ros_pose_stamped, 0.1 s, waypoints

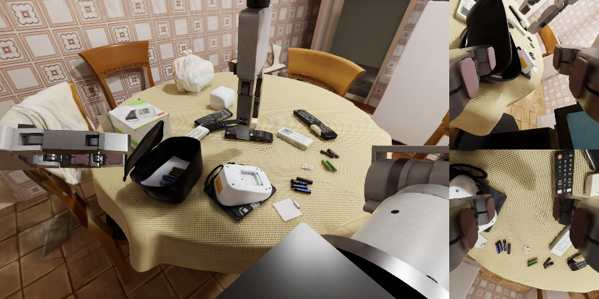R 418 -412 124, 0 -1 -100, 53 -85 1, 101. L 451 -80 164, -27 -91 -31, -69 -5 73, 102. Base. Head -38 39. Camera 44 -36 451, 62 -48 -63, -61 -79 0
right_pose: {position: {x: 0.4176, y: -0.4122, z: 0.1243}, orientation: {x: 0.962, y: 0.274, z: -0.001, w: 0.003}}
right_gripper: {position: 0.1010}
left_pose: {position: {x: 0.4506, y: -0.0802, z: 0.1638}, orientation: {x: 0.714, y: -0.383, z: 0.122, w: 0.574}}
left_gripper: {position: 0.1020}
base: {forward: 0.0000, left: 0.0000, turn_left: 0.000}
head: {pan: -0.657, tilt: 0.676}

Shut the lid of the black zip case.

right_pose: {position: {x: 0.4176, y: -0.4115, z: 0.1238}, orientation: {x: 0.962, y: 0.272, z: -0.001, w: 0.003}}
right_gripper: {position: 0.1009}
left_pose: {position: {x: 0.4356, y: -0.0886, z: 0.1572}, orientation: {x: 0.717, y: -0.402, z: 0.108, w: 0.559}}
base: {forward: 0.0000, left: 0.0000, turn_left: -0.001}
head: {pan: -0.651, tilt: 0.676}
